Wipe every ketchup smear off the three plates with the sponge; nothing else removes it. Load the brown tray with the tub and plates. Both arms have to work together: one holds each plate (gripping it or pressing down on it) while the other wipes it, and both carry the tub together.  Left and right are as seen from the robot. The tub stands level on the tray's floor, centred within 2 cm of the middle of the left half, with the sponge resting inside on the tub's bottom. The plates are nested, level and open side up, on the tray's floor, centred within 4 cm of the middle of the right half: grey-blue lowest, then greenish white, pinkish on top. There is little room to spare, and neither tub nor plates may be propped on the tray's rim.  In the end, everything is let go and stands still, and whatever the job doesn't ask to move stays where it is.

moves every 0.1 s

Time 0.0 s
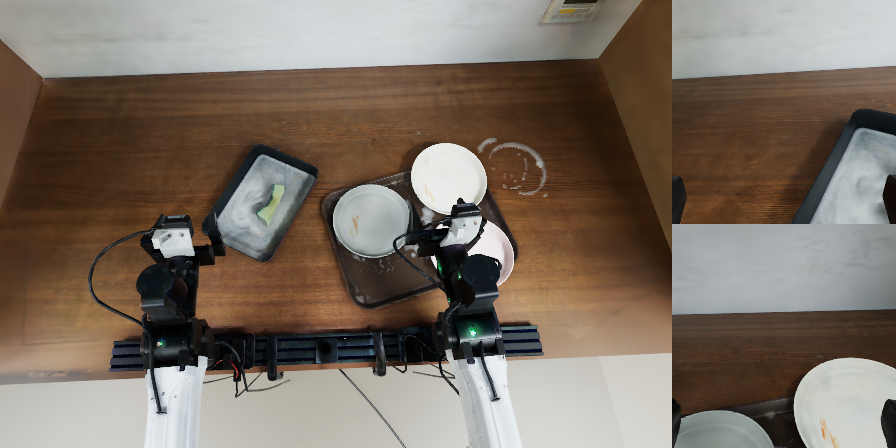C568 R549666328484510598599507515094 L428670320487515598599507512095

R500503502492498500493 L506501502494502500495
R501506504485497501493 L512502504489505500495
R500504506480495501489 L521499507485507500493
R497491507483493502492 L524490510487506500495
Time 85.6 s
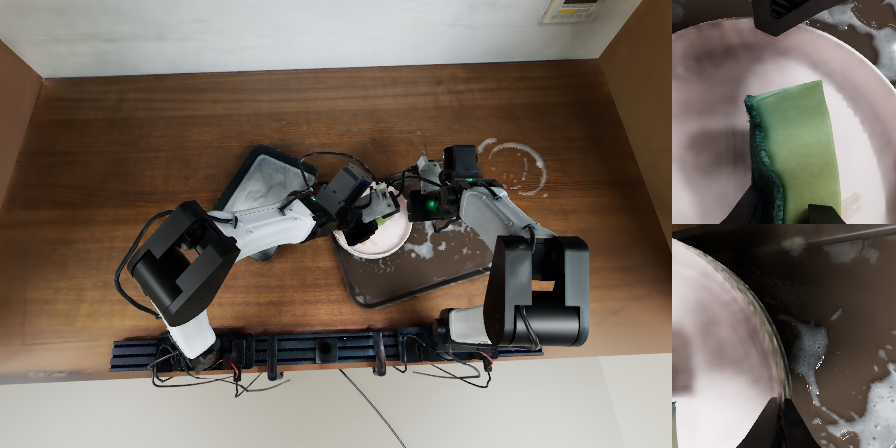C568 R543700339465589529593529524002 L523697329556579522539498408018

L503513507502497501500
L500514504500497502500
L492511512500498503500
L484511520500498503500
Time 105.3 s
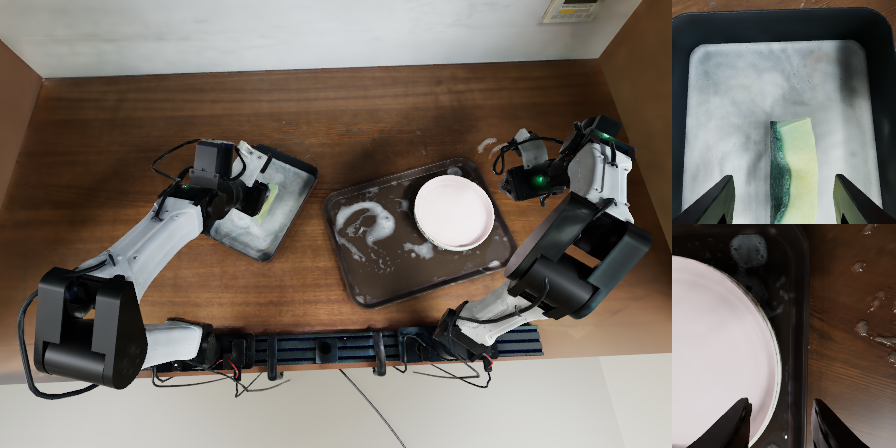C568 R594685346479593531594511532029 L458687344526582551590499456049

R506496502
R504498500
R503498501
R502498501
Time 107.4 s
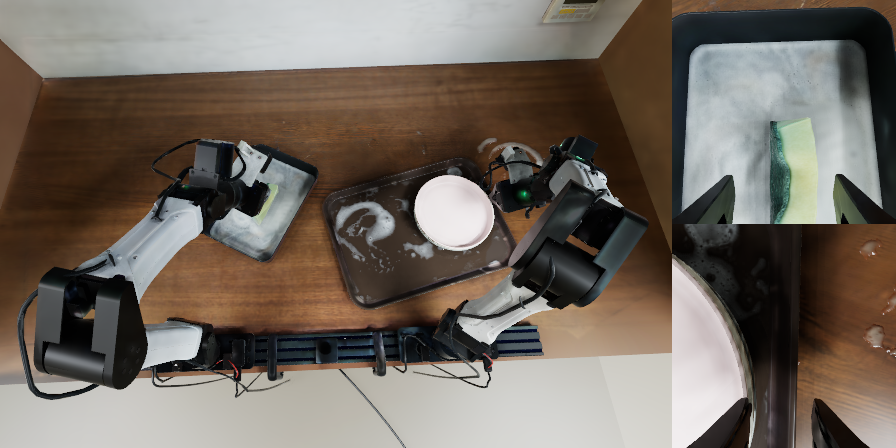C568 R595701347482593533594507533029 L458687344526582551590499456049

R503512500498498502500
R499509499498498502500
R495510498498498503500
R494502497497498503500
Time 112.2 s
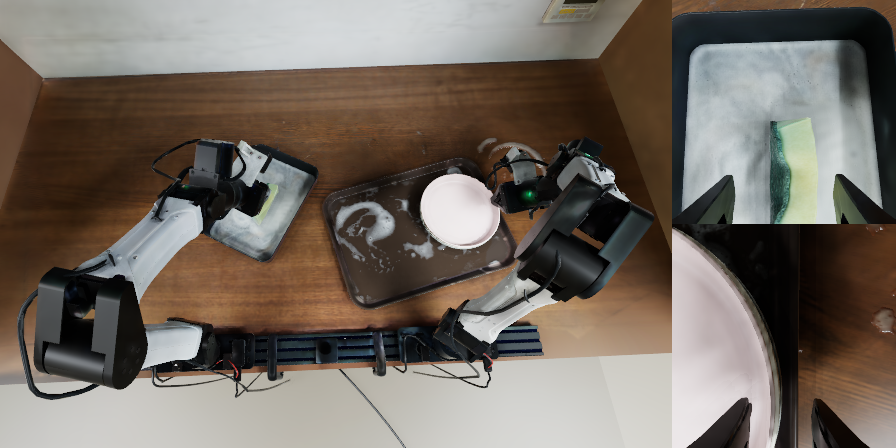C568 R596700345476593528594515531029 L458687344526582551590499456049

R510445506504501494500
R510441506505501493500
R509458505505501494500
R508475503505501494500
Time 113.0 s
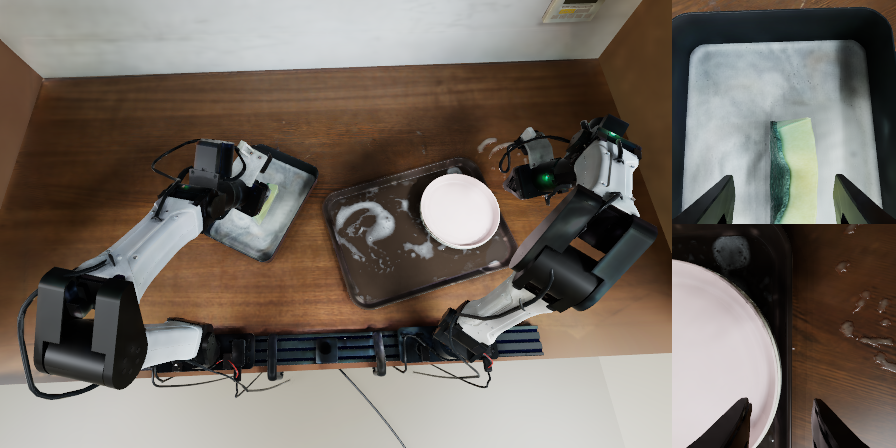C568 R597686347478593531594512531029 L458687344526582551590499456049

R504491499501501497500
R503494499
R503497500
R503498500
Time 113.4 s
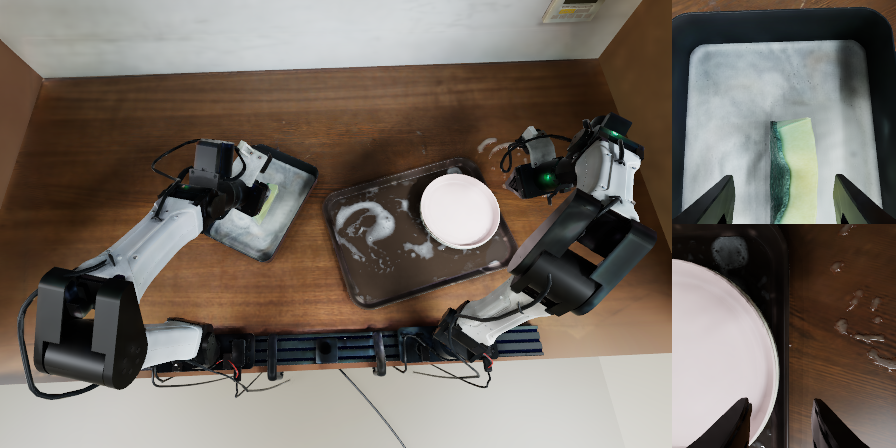C568 R598684347480593531595510531029 L458687344526582551590499456049

R502498500
R502499501
hold
hold
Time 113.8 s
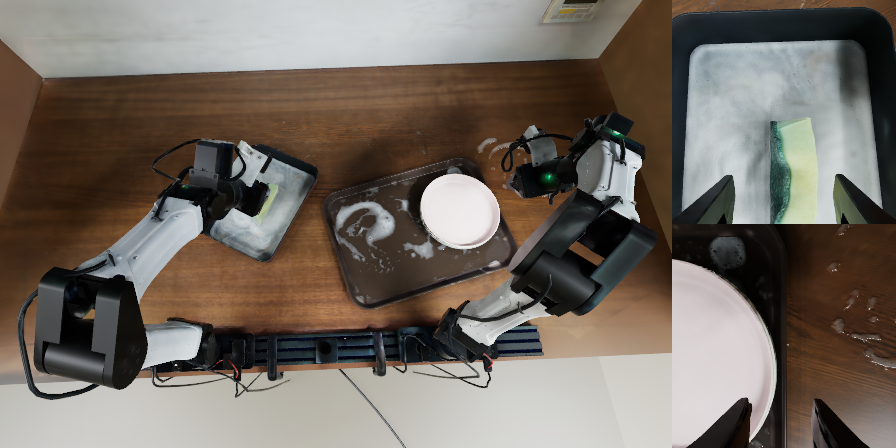C568 R598684347481593532595509531029 L458687344526582551590499456049

hold
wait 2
R485497497501503500500 L498496503498500500500
R471494495501507501500 L495493507496499499500
R470496492500507501500 L495492509497500499500
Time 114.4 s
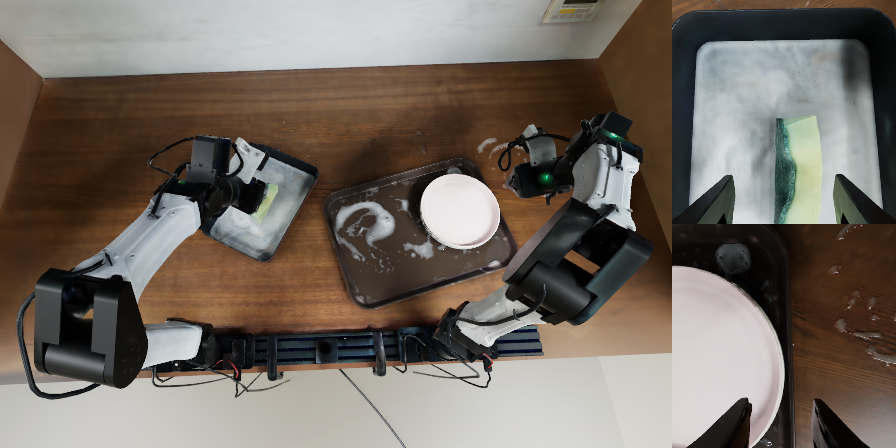C568 R595680346483592535596507527029 L456684344525583550591499458049

R463501492499507503500 L494496513497501498500
R460508490497508503500 L493502512494502498500
R453510488496508504500 L491502515494502498500
R452508488497509503500 L491502517495502497500
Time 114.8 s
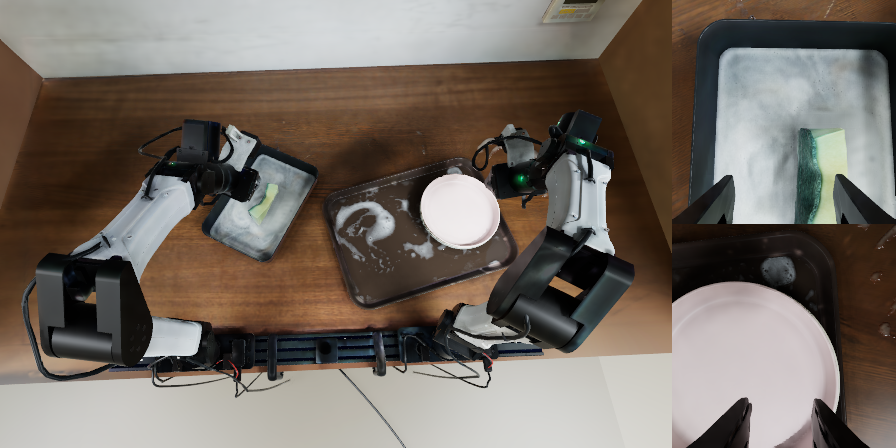C568 R582678344484592537597508523029 L452683349525585546591496460049

R453509488497510503500 L491502518495503497500
R454511486497511503500 L491503517495503497500
R455512486496512504500 L491504517495503497494
R456512486496512503500 L491504517495503497494
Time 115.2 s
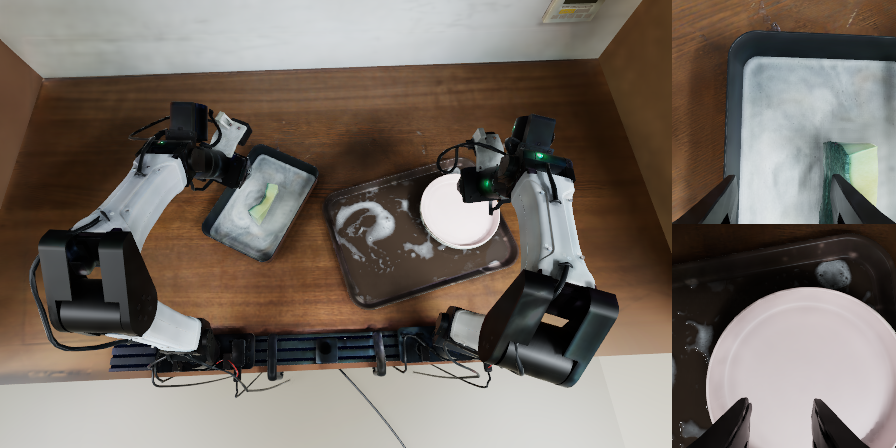C568 R567678341485591539598509517029 L447683355526587542592492461045

R457512487496513503500 L491505517494503497500
R458513486496513502500 L491506517494503497500
R460513486496513502500 L491506517495503497500
R461514486496514502500 L491506517495503497500
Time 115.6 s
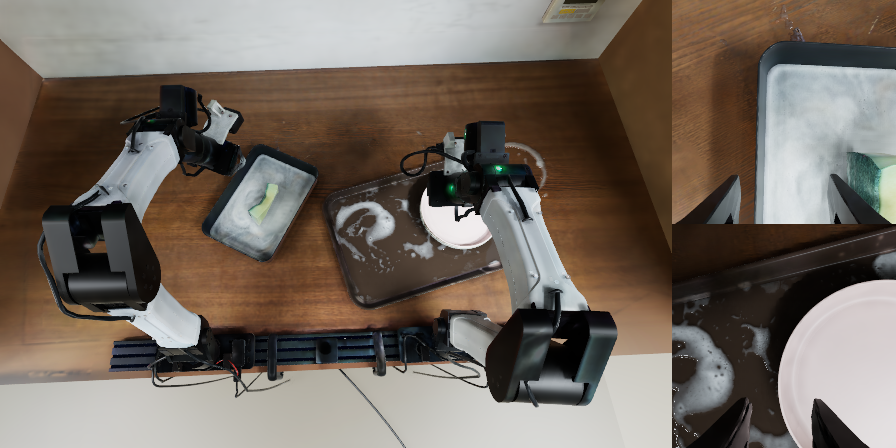C568 R551677339485590540599512510029 L443683360528589537591488461043

R462514486497514501505 L493507515495503497500
R462514486497514501505 L495507514495503497500
R464514487497514500500 L495508512495503497500
R465514488497515500500 L498507508496502497500
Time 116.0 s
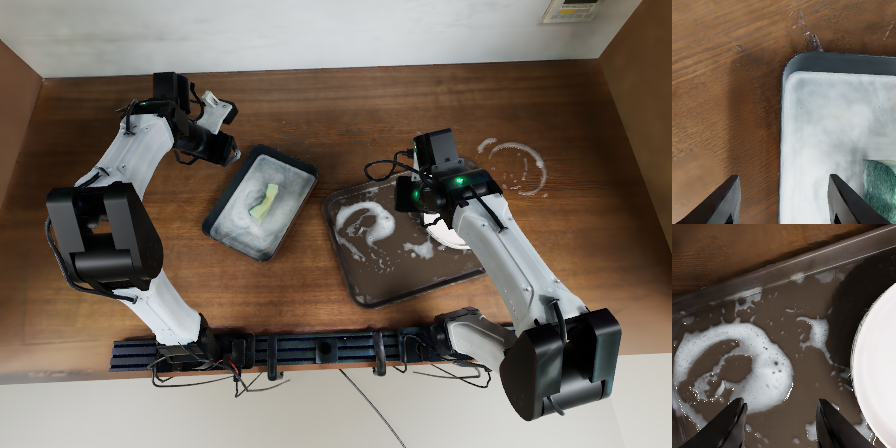C568 R536677335485590540599515503033 L440683365529590533591485462043

R465514488497515500500 L501507504498502497500
R465514489498515499500 L503506501498502498500
R464514492498515499500 L503506500498502498500
R463512495499515499500 L503507501498502498500
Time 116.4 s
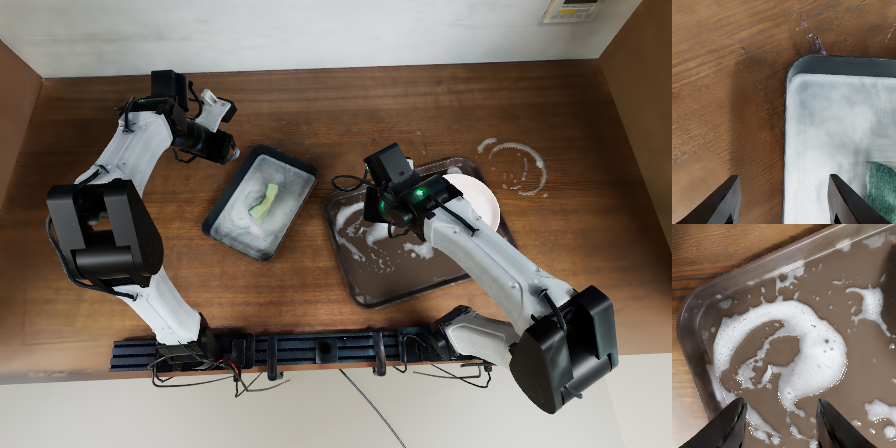C568 R523680330488591539599515494033 L439683365530590532591484461043

R462507498501515499500 L503507501498502498500
R461505498502515500500 L502506500
R462506497502514500500 L502504499
R462507496502514499500
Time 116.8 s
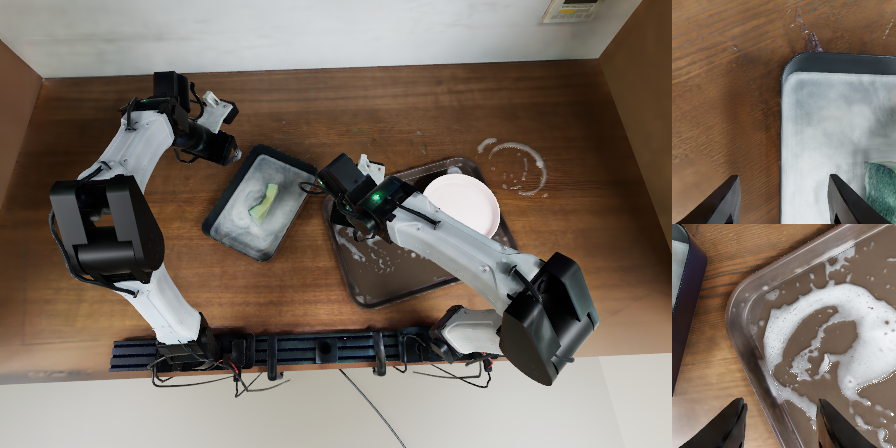C568 R508680328490591540597517485033 L440685365531590530590482460043

R462509495501514498500
R461509495502513498500
R462509496502513499500
R462510495502512499505
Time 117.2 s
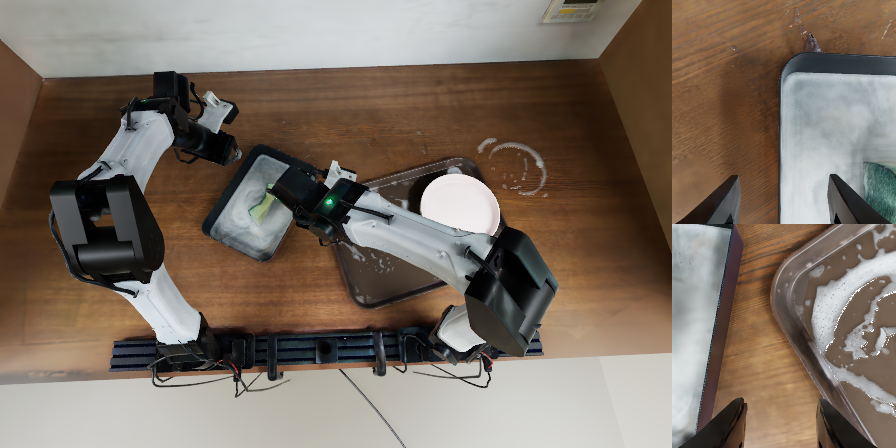C568 R494681325493591541596518476035 L440685365532590530590482460043

R465510496502512499505
R469511495502510498500
R475511496502509498500
R484510498503507498500
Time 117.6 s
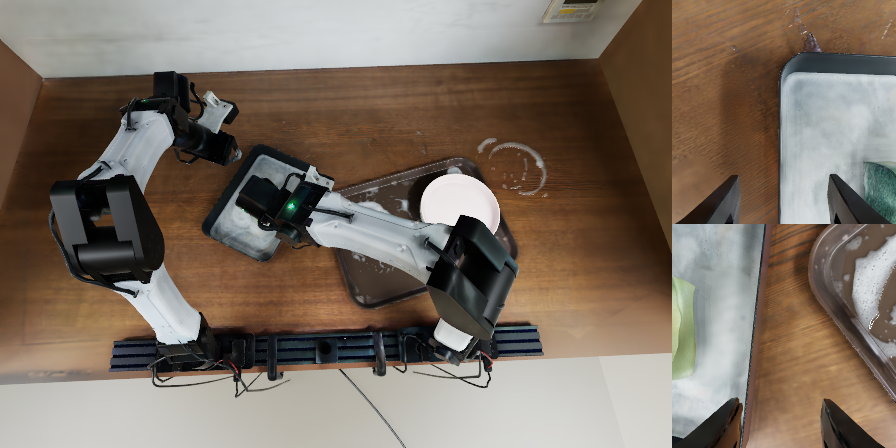C568 R484681323495591541593519469038 L440685365532590530590482460043

R487511499502506498500
R489512499502505497500
R488513498502505496500
R490514497502504496500
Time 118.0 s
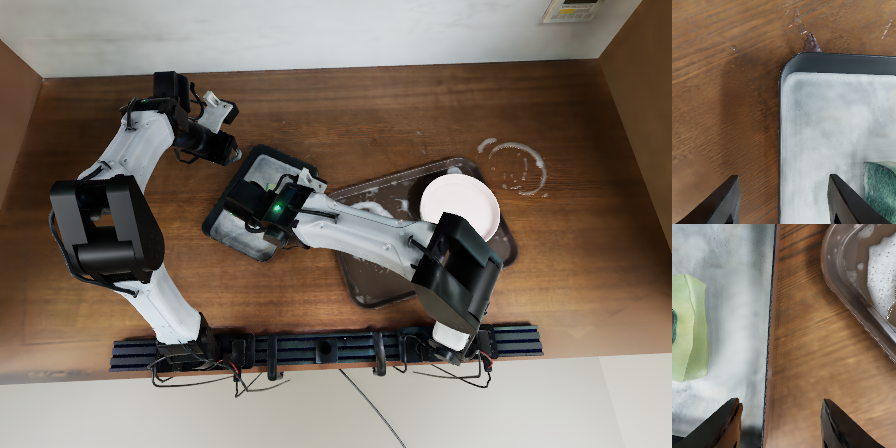C568 R480682323497591542591520464038 L440685365532590530590482460043

R491513497502504496500
R492513498502503496500
R491513498502503496500
R492513498502503496500
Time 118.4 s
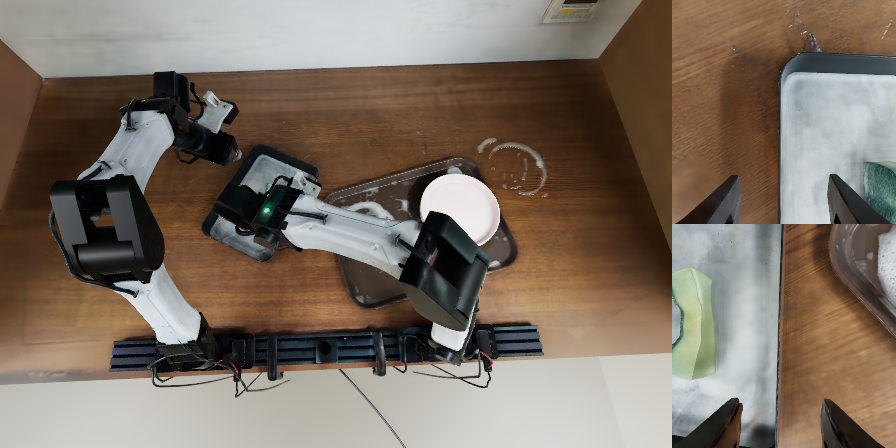C568 R477683323498591542590520461038 L440685365532590530590482460043

R495512498502502496500
R498512498502501496500
R500511499501500496500
R500511499501500496500
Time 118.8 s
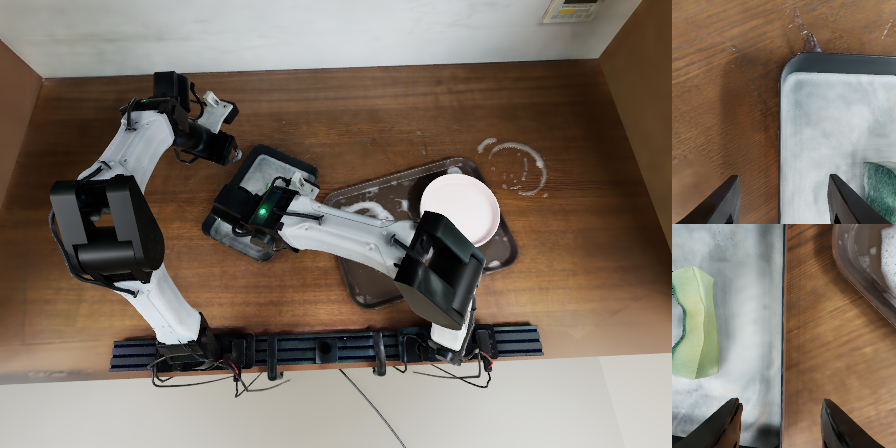C568 R476683322498590543589521460038 L440685365532590530590482460043

R500511499501500496500
R499511498501500496500
R500509499501500496500
R500506499
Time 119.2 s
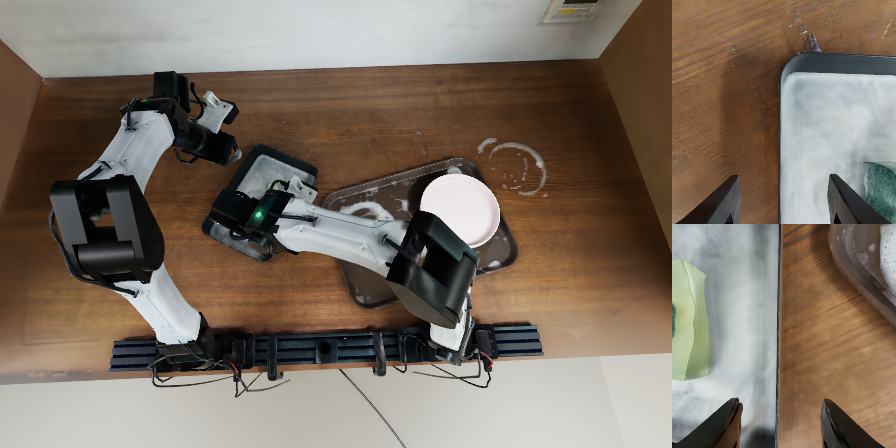C568 R476686322501590543590518460038 L440685365532590530590482460043

hold
hold
hold
hold
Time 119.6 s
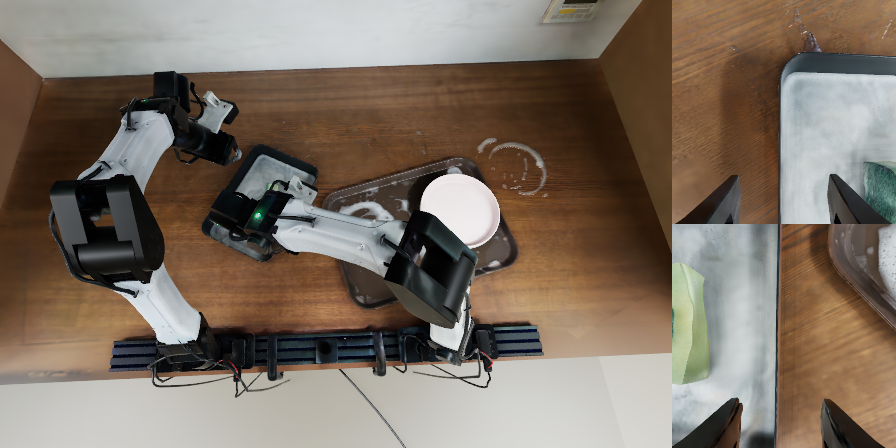C568 R476686322501590544590518460038 L440685365532590530590482460043

hold
R497510500 L500510500
R494519501 L501520500
R493528502 L502529496
R496530501500501499500 L503533493497501500500
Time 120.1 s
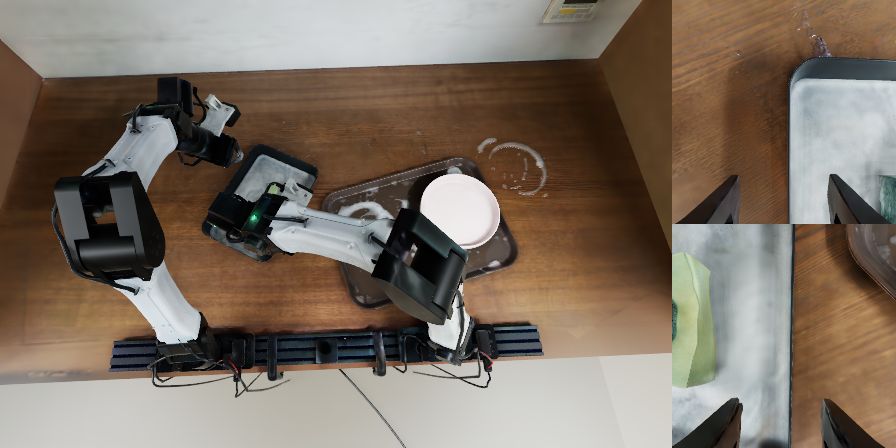C568 R473690323500590545590520460038 L440690367531589533590483460043

R501528499 L504527493497501500500
R505526497499501497500 L504522494
R505524497 L504518494
R505522498 L505516494
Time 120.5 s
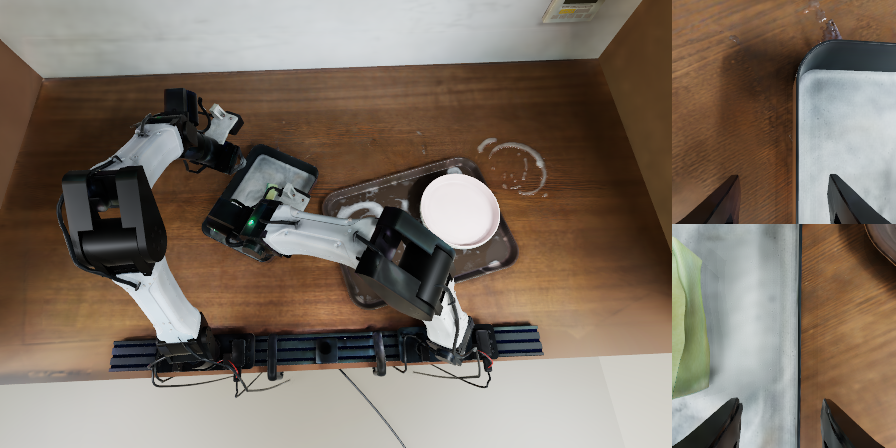C568 R471696324500589545589520460038 L440696366532589532590483460043

R506520497 L505514493
R507518497 L505513494
R507517497 L505513494
R506518497 L505513494
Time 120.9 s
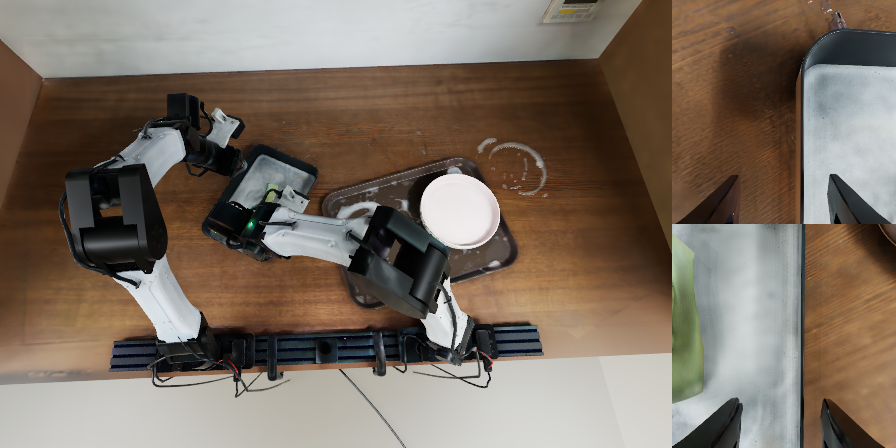C568 R471699324500589545589520460038 L440699366532589532590483460043

R507516497 L504511494
R508515496 L504509494
R508513496 L504508495
R508512497 L504507495
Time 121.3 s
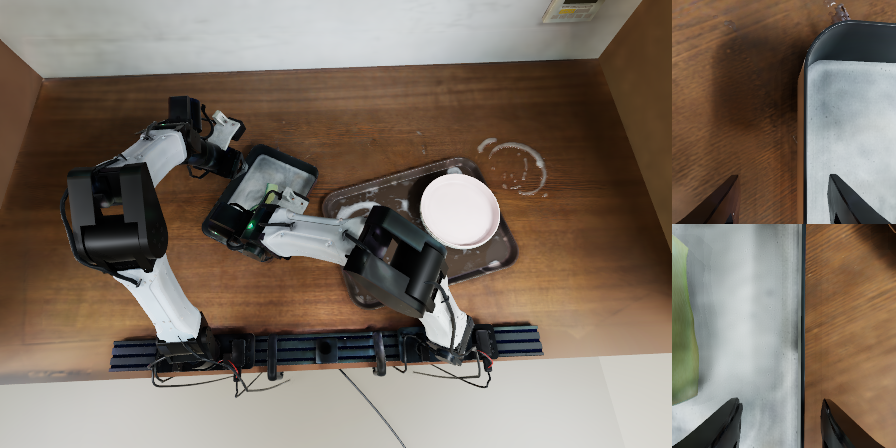C568 R470700324500589545589520460038 L440701366532589532590483460043

R508511496 L504506495
R508510496 L504505495
R508510496 L504505495
R508510497498501498494 L504504496499501500494
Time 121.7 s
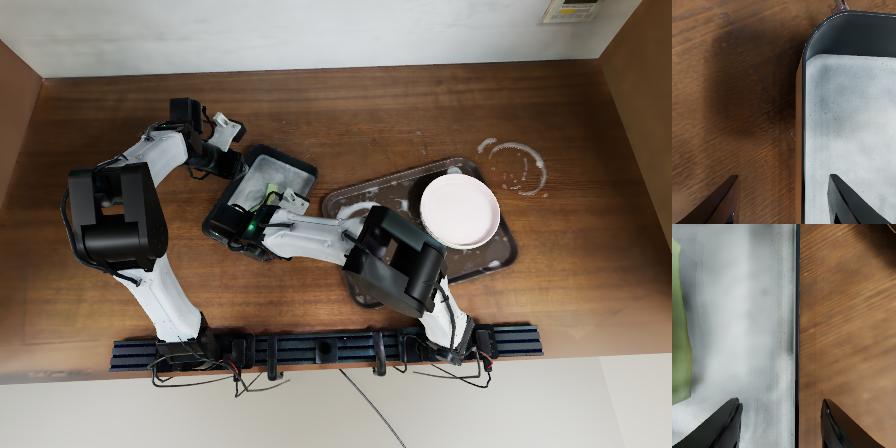C568 R471702324501590545589519459037 L441702365532590531590482460042

R506507497499501499494 L503502497499501500494
R503504499499500499488 L502501499499501500488
R502502499499500500488 L501500500500500500488
R501500500500500500488 L500500500500500500488
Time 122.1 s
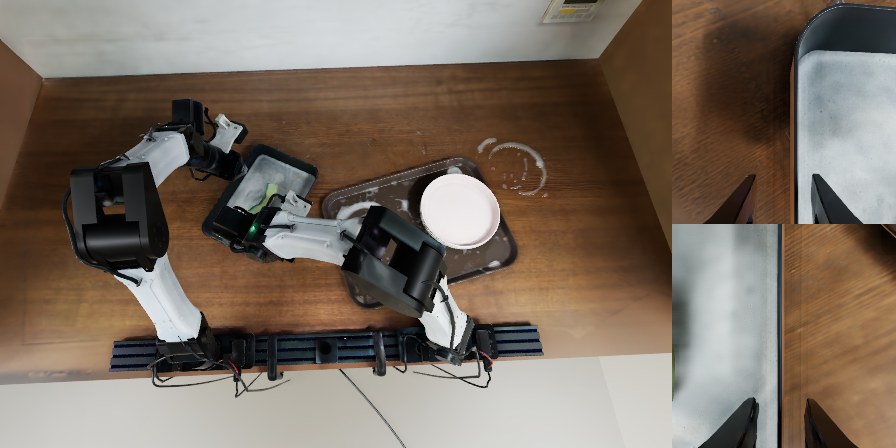C568 R472703323502590544589518459021 L441702365532590530590482460026

R501500500500500500488 L500499500500500500488
R500500500500500500490 L500499500500500500488
R500499500500500500492 L500499500500500501490
R499499500500500500494 L500499500500500500492
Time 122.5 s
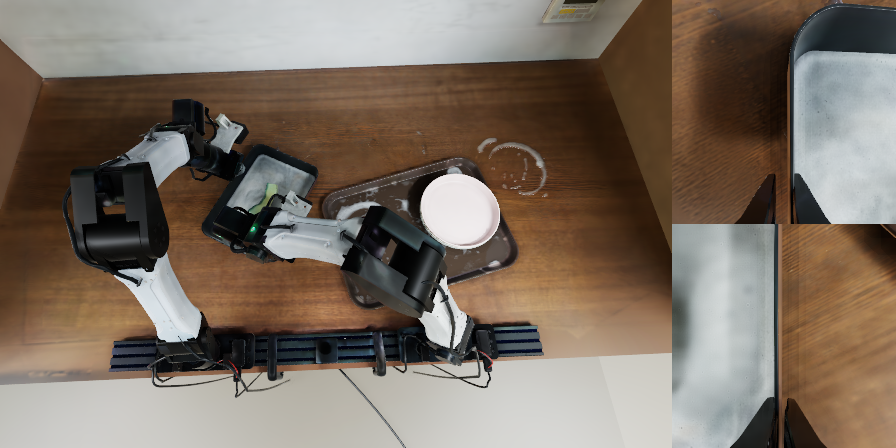C568 R472703323502590544589518459004 L442702364532590530589482459007

R500499500500500500495 L499499500500500501494
L497499500
L497499501
L498499501
R500500500499500500504 L498499501
L498499501500500500504
L498499501
hold
L499499501
L498499502
L498499501
L499499502
L499499502
L499499502
L499499502
L499499502
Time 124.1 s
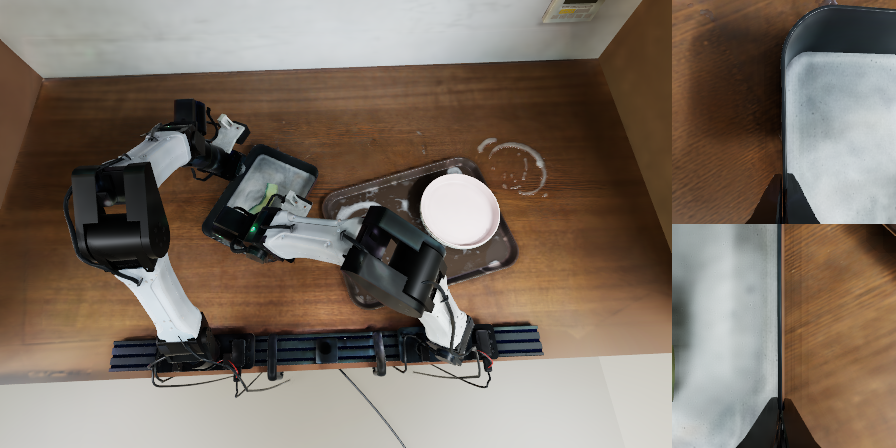C568 R472703323502590544589518459002 L442702364532590530589481459004

L499499501
hold
R498494500 L499494501
R498489500 L499489501
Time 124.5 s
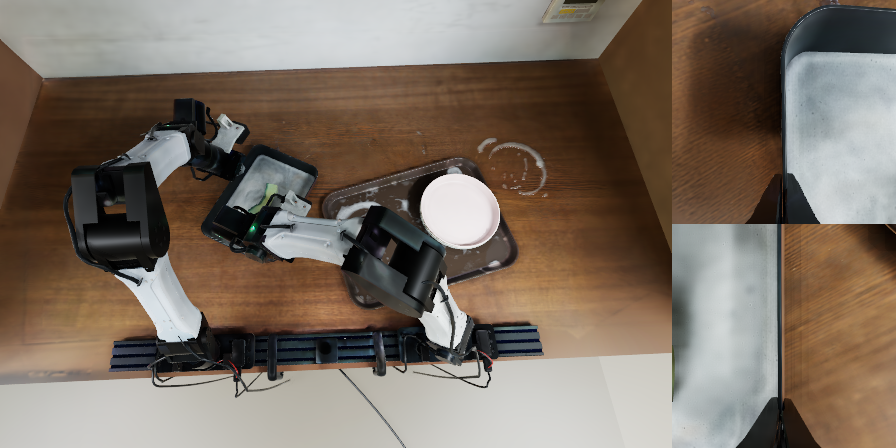C568 R472703323502590543589518459002 L442702364532590529589481459004

R499480500 L500480501
R500473502 L502471503
R510470503503497501500 L508466502504497499500
R520468503505494501500 L513463500506494499500
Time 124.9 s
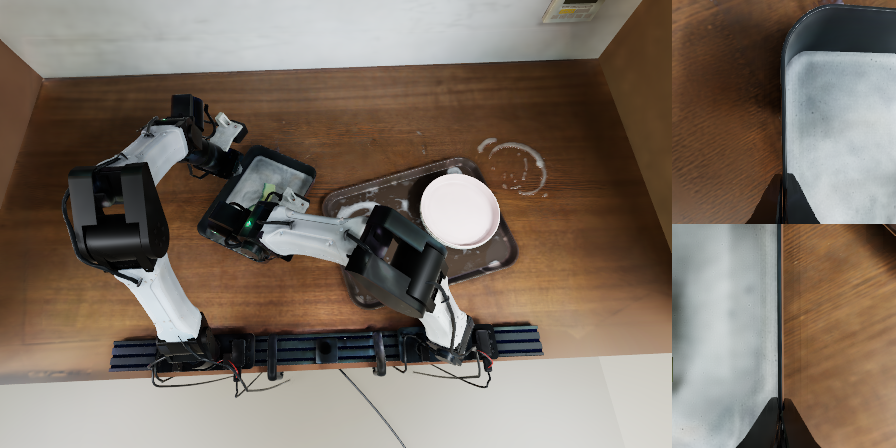C568 R472699322501592540590516459002 L441700362531592525590481461004

R534470501505490501500 L522464494506491499500
R545473500505488500500 L527468490506488499500
R539481498503489499500 L523477489505489499500
R539485497502489498500 L524484487504488499500
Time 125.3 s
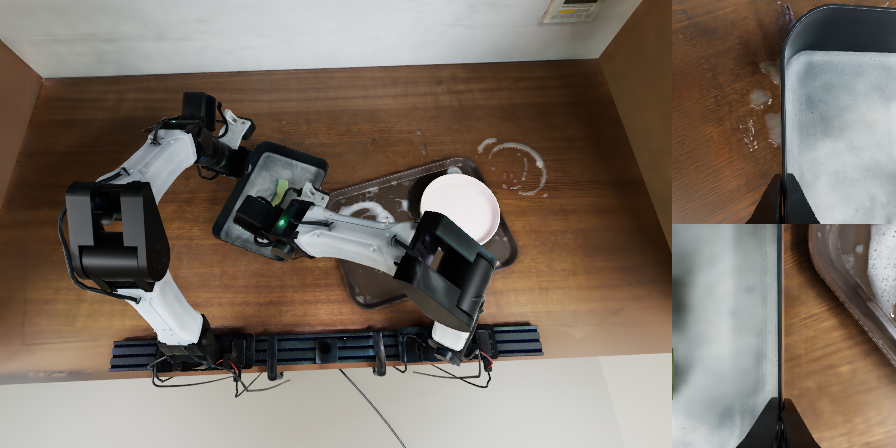C568 R483693322497591542593517468002 L449693359529591529593481469004

R541489497502488499500 L526486484504487499500
R544489496502487500500 L527486483504486499500
R546489497503486500500 L529485483504486500500
R546490498503486500500 L529486482504485500500
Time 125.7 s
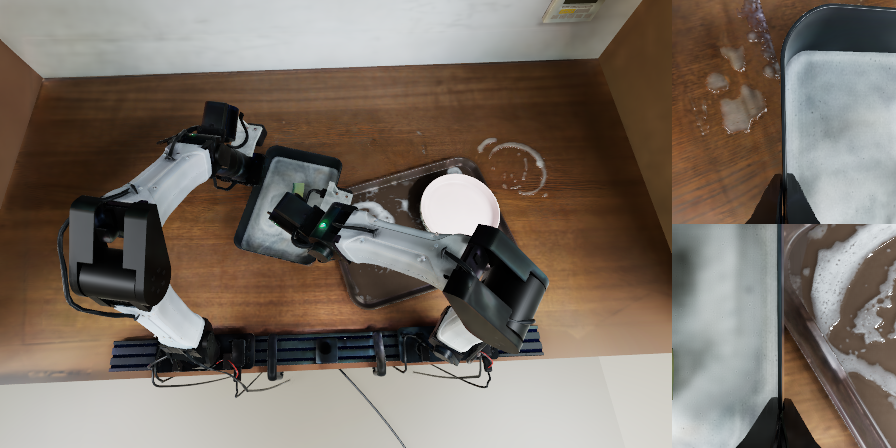C568 R496692321493591541596517479002 L458692354525591532596481479004

R544492497502486499500 L527489481504486500500
R543493497502485499500 L527490480504485500500
R544495497503485500500 L527491479504485500500
R541496497503486500500 L526492480504485500500
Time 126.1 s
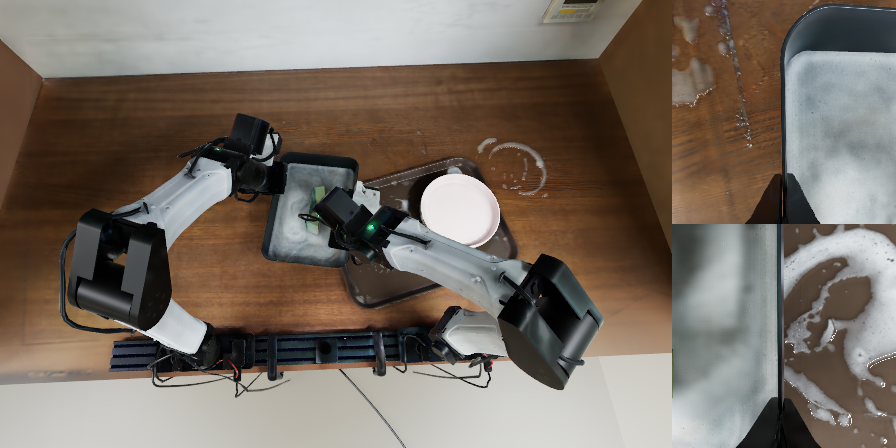C568 R511691320488591539598517491002 L468691348521591535598481492004

R541497497503485500500 L527493479504485500500
R542498498503484500500 L527495478503484500500
R538498497503485500500 L526495478504485500500
R538499497503485499500 L526496477504485500500
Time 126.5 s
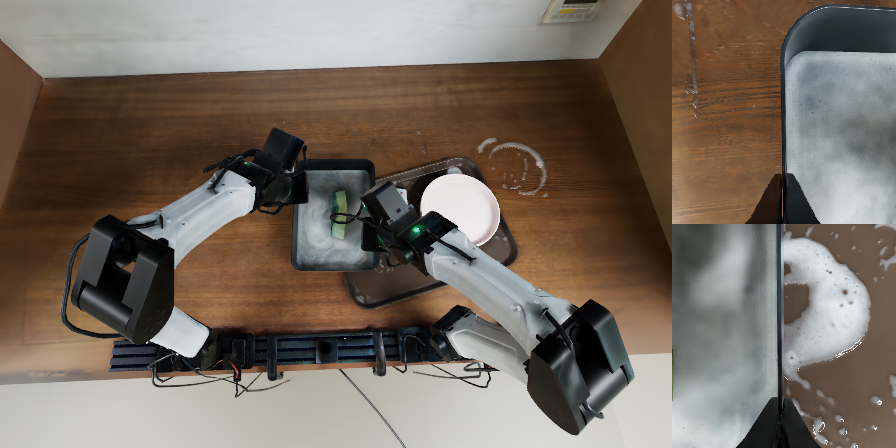C568 R524691320482591537598518503002 L479690343516591538598482504004

R539500497503484500500 L527497475503484500500
R536500497503485500500 L525498476503485500500
R533502496503485500500 L525499476503486500500
R530503497503487500500 L524500479502487500500
